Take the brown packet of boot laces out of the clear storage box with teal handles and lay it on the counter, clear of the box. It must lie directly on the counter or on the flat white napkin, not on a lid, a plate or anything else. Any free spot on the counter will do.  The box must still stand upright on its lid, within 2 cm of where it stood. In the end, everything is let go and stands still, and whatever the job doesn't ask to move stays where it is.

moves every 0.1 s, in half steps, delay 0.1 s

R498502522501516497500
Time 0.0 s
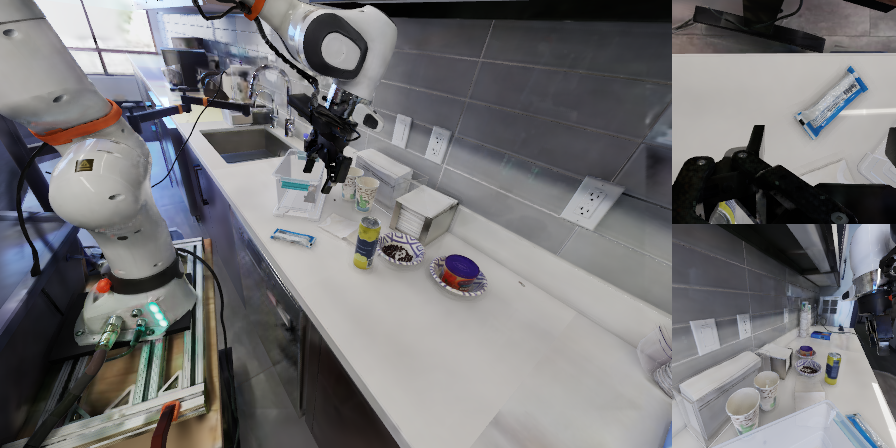C534 R494574396470595497446486583088e410471350

R495502543503530496500
R493504565503544494500
R492504576505550493500
R489504578504554491460
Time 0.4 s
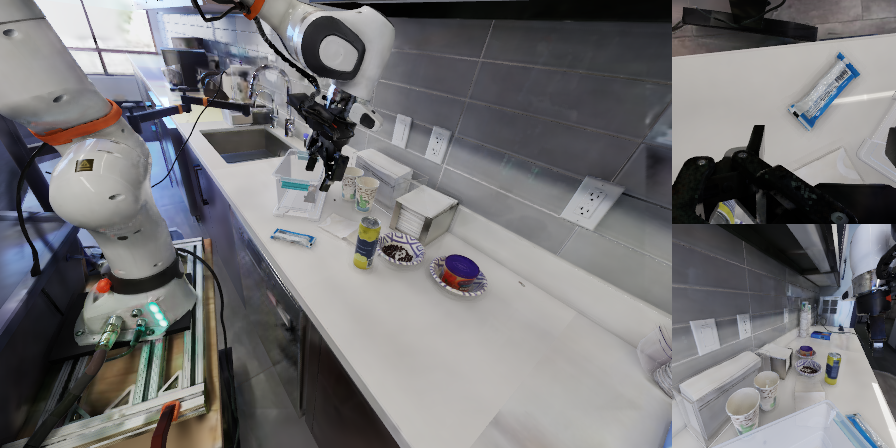C534 R494574403472596503460486591088e410471351

R489502578504556491460
R487500574506556490460
R486498573507556492469
R485498571507556492479
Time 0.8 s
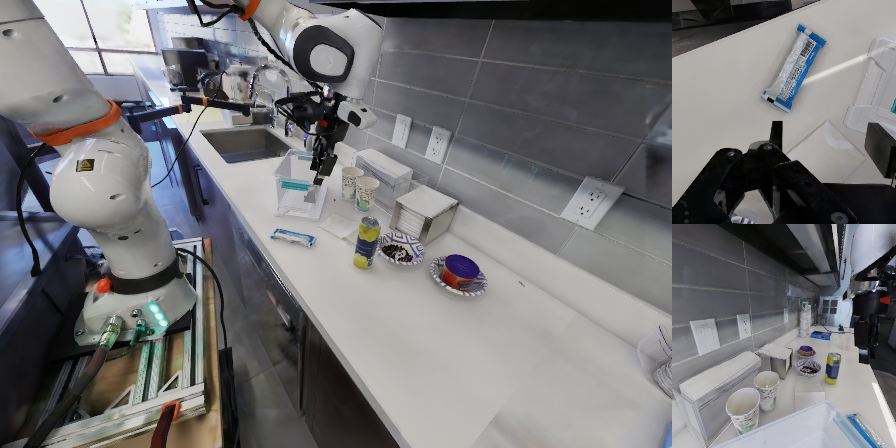C534 R494576413477597510482486597059e409471352

R485498571507556492490
R485498571506556490500
R485498571504556491500
R485498571505556493500
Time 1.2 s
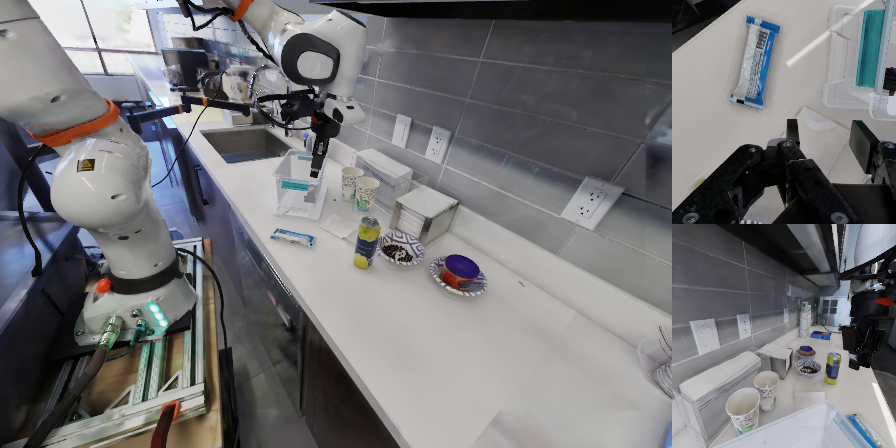C534 R493576424485597518508483598043e407471352

R485498571507556492500
R486498568507556492500
R486498568507556492500
R486498568507556492500
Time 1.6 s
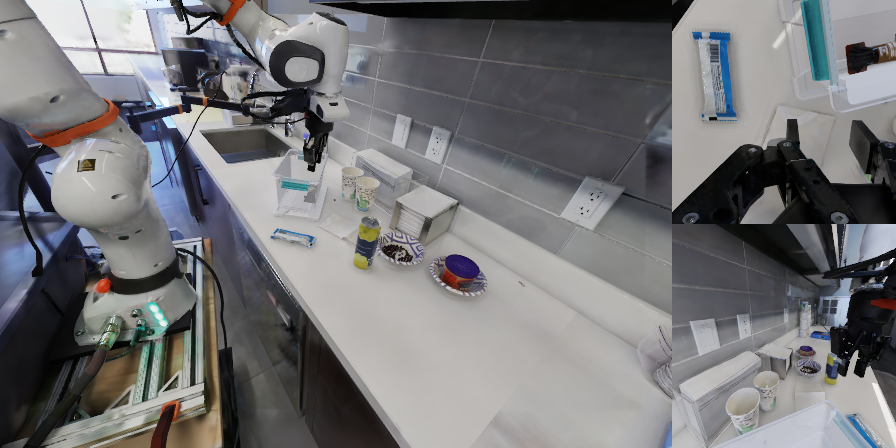C534 R492577437496597523536480591043e405471354

R488498567507556492500
R488498567505556493500
R491500565506556495500
R495502564505556493500
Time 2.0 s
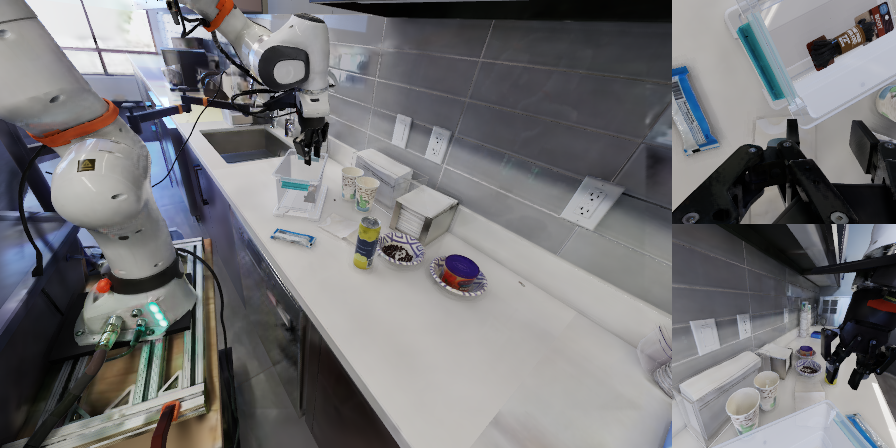C534 R489576448506596526558476578043e403471356

R501506563503556494500
R504510563503556492500
R505510567503556492500
R507510571503556494500
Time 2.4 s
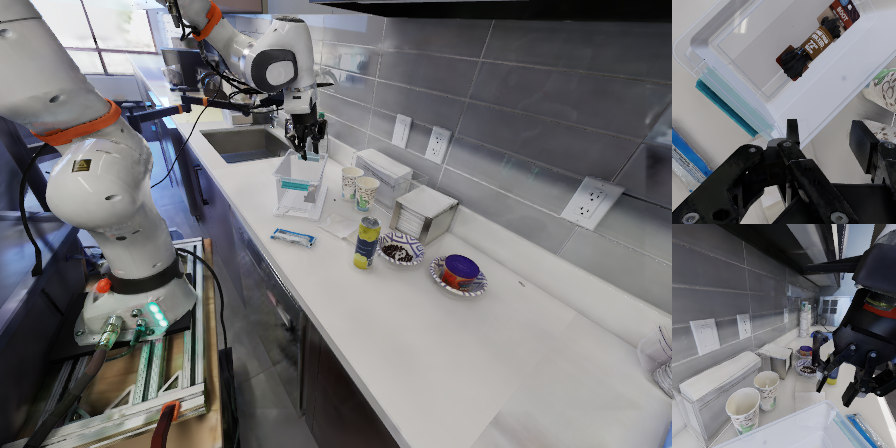C534 R487577457517595524576471559043e403472360

R508510572505556493500
R512514570506554495500
R512518570506554495500
R512524566506554495500
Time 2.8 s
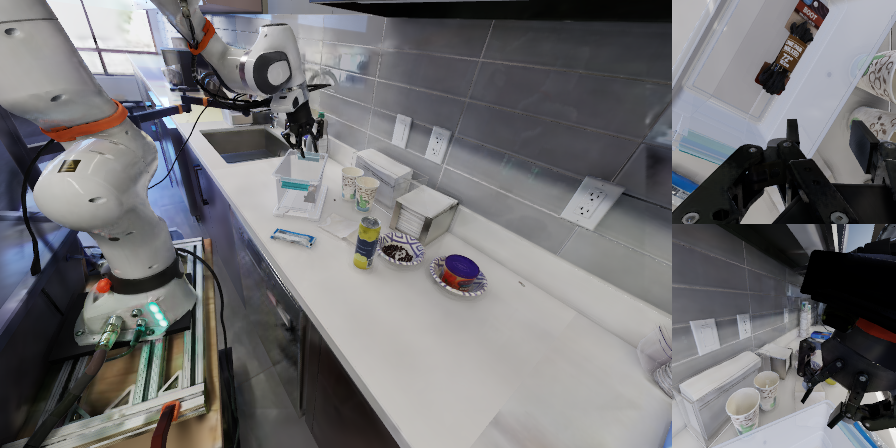C534 R486580466528594519587467536043e406472365

R513526565509554495500
R512532562509554495500
R512532557510552497500
R511522544507540501500
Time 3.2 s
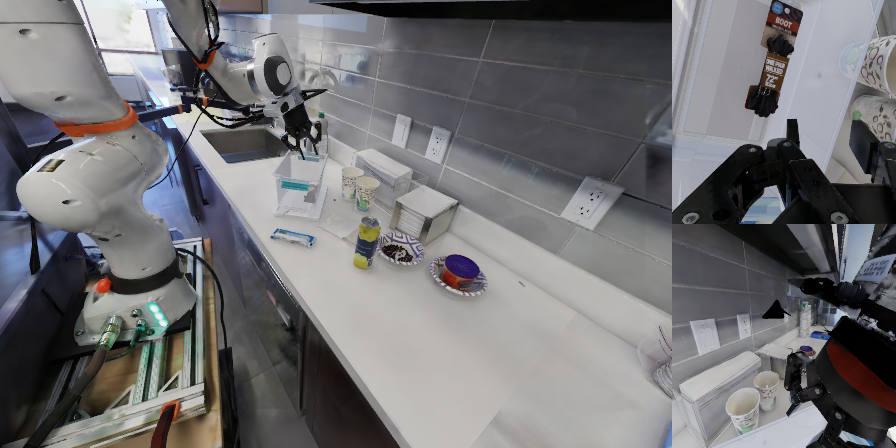C534 R486585474536592515592462513043e413473371

R513520534504532500500e455524578
R513526525501528497500e428528587
R511534517497524495500e415534592
R514538509494518492500
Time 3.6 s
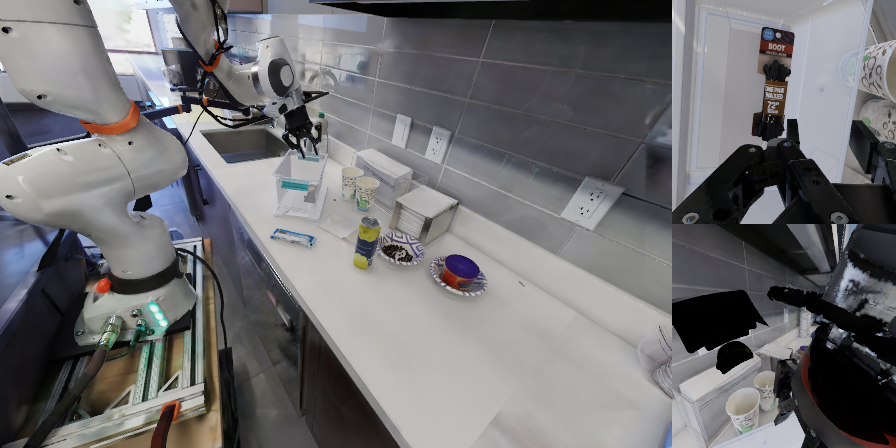C534 R486586478534593515594465500043e414474376

R518532509492514488500
R520522512495510491500e429536571
R520516517498508492500e434538564
R520512517498506492500
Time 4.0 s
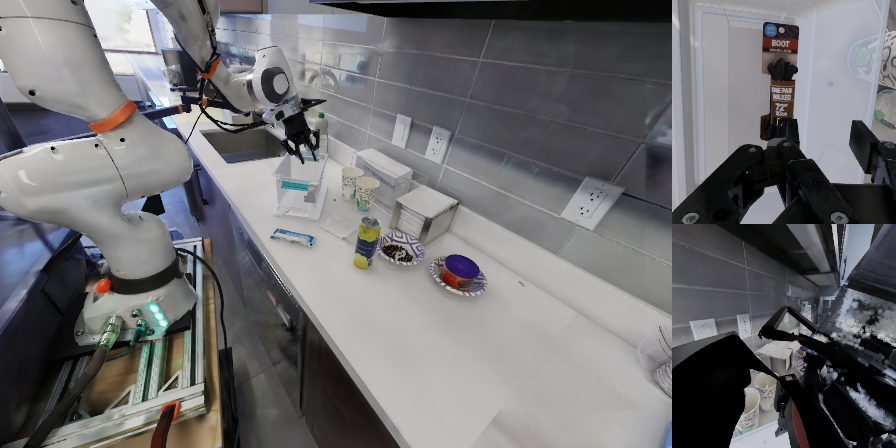C534 R486591479536593510593464494043e406478384

R519506515498504492500
R518502513498502492500
R515498512e475518526
R514496511
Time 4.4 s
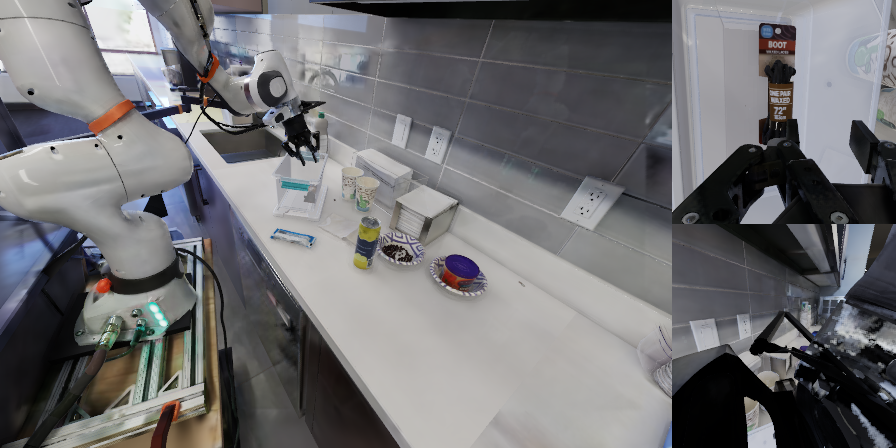C534 R487593479538592509592462493043e400480389

R513496511
R513496511
R511496508
R507498505
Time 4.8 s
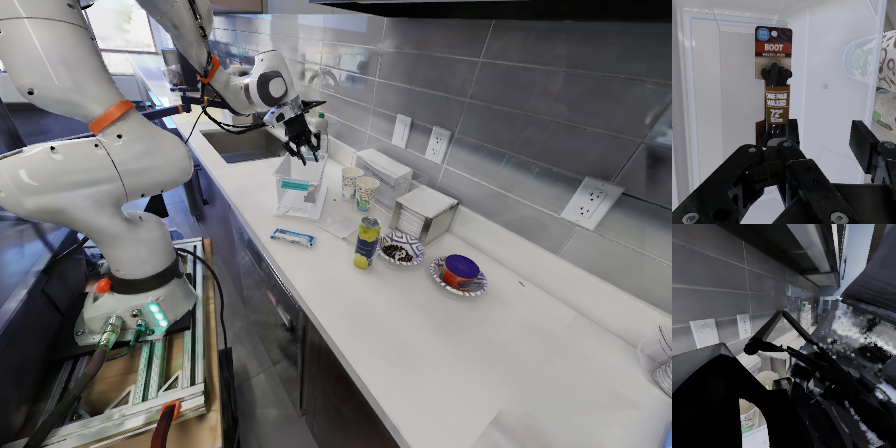C534 R488592480539592509592461493043e399481390

R504500503
hold
hold
hold
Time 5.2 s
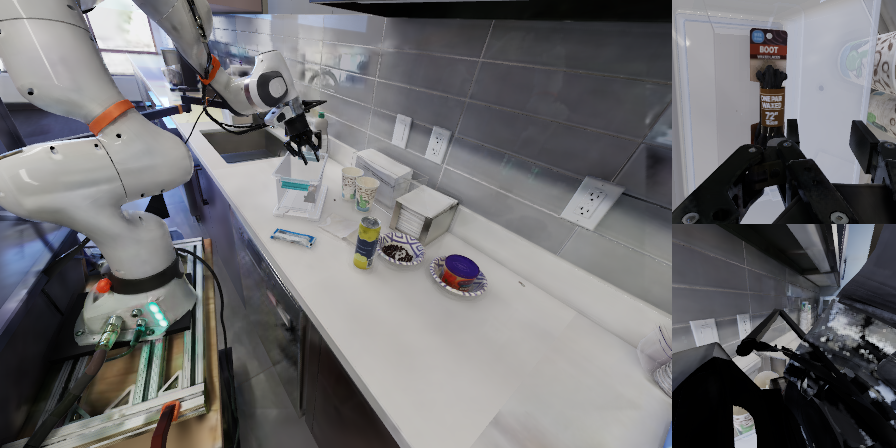C534 R488592481540591508591460493043e398482391

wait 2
R499528503
R501556502
R503580501501500497500e476542558
R505592497e466554569
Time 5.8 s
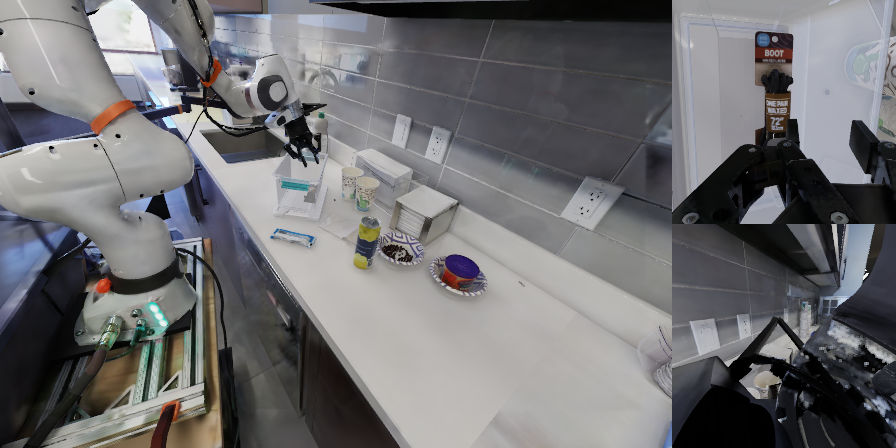C534 R488598482538592510592462492043e398484395

R509598495496502493500
R509600495495502491500
R512592496496500493500
R511582499
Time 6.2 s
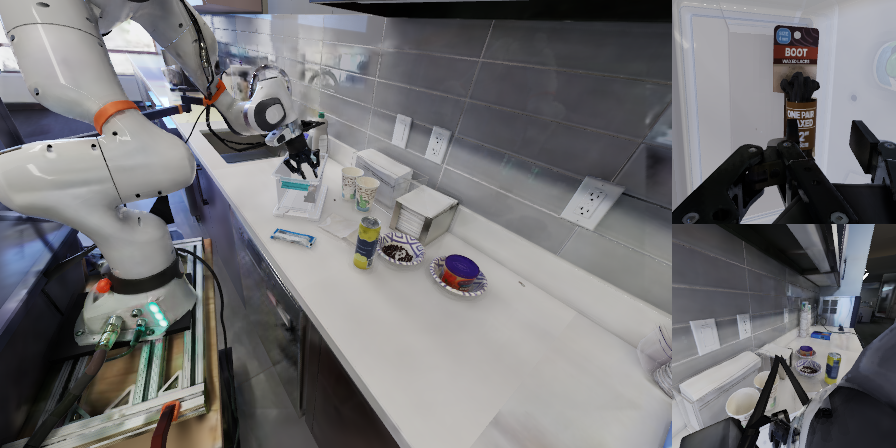C534 R488613481540591509592460492043e396491403

R508562503e489544544
R505544506e488538533
R504522512
R502510512
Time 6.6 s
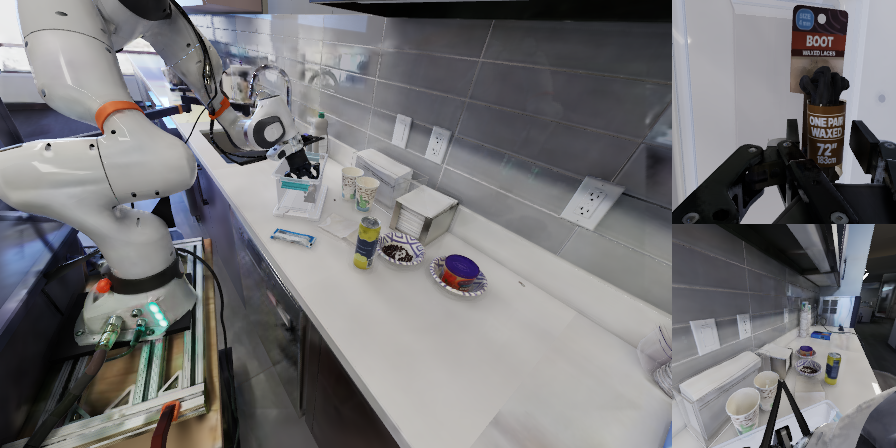C534 R489622480540591508591460492043e395497409

R502502512
R500502509
R500502509502500499460
R499502507502500499460
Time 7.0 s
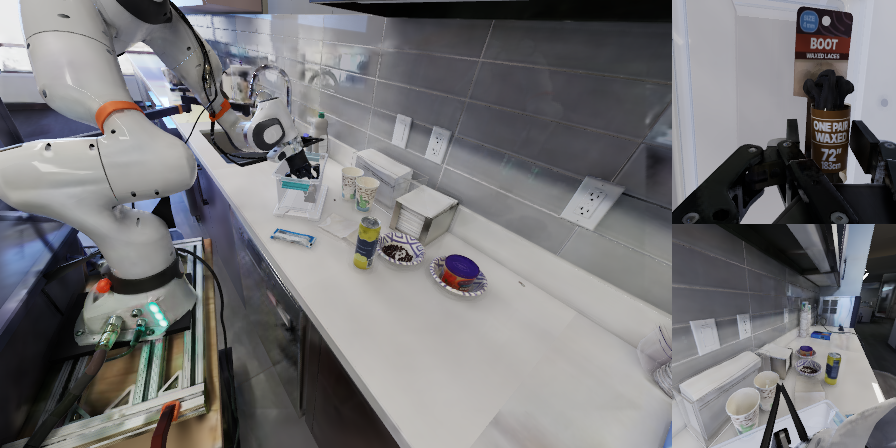C534 R489622480541591508591460493042e395498410

R501502506502500499460
R499504503500500500471
R499504503500500500480
R497504504500500500480
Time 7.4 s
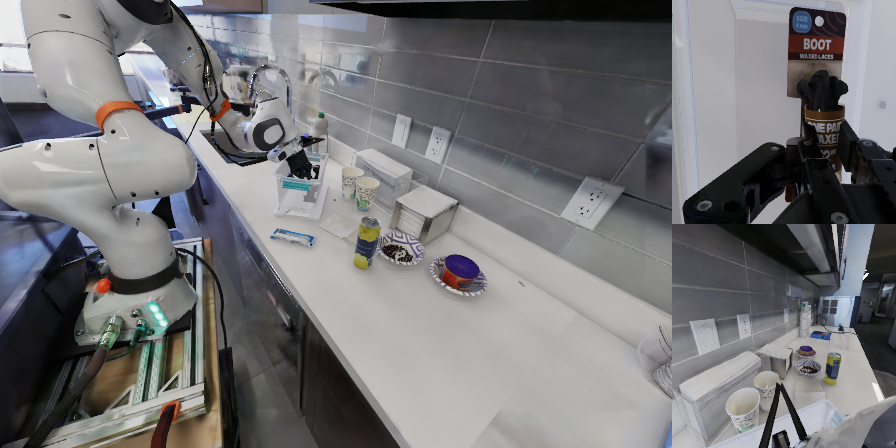C534 R489622481541591509591460492020e395498410

R497504504500500500480
R497504504
R496504502
R496504502
R496504502
R488496499500500509490
R478486498501500515490
R473466491500500522490
R466446486500500527490
R468406481501500524490
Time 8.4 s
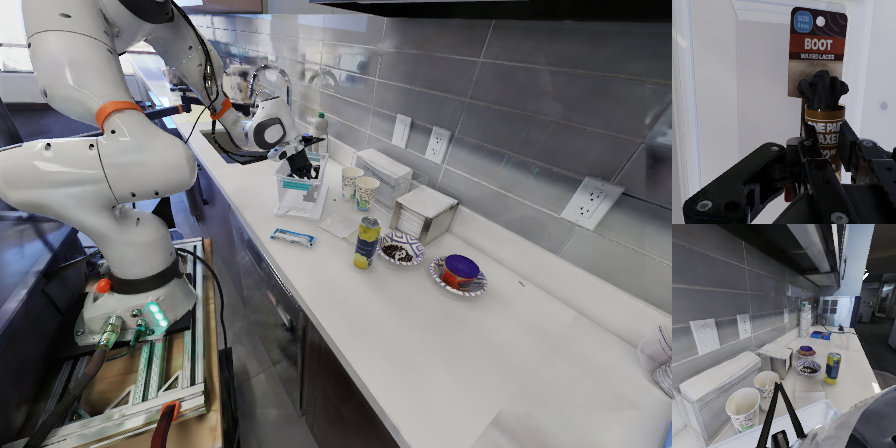C534 R488621481537592508593463492020e396495408

R474368475503500519490
R474344468502498512490e488416385
R469342458500498513490e482420379
R467350454497500513490
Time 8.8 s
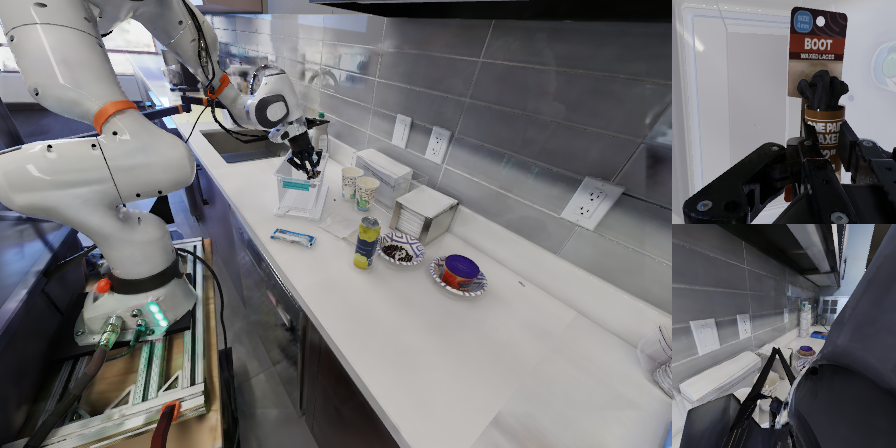C534 R488600481534593511594466491020e394488398

R470360455497500511490
R477410460496500509490
R484456465496500509490
R490494467493502508490
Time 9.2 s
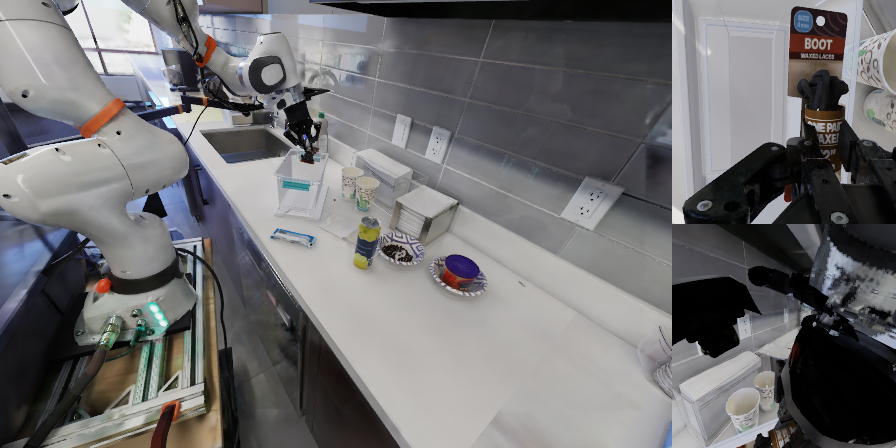C534 R486582479533593513594468492020e390482388

R492508468493502508490
R493510470492502506490
R493508470492502506490
R494508476495502507490
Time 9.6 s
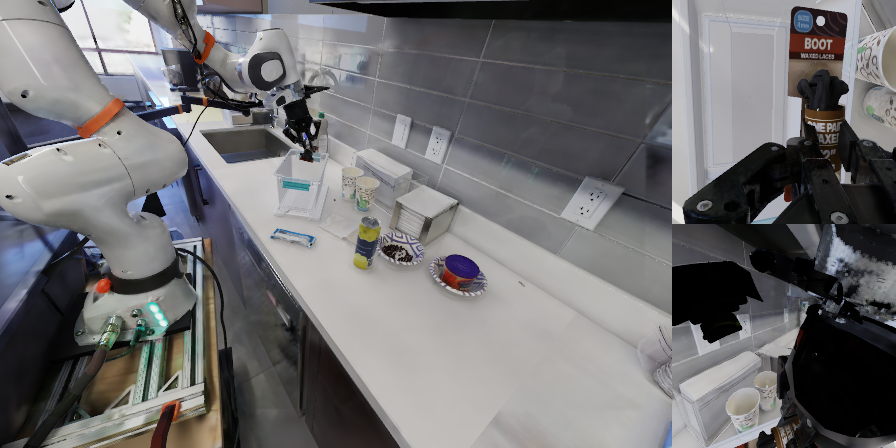C534 R485581478532594511595468493020e391482386

R494506485498502505490
R496504493
R496502497
hold
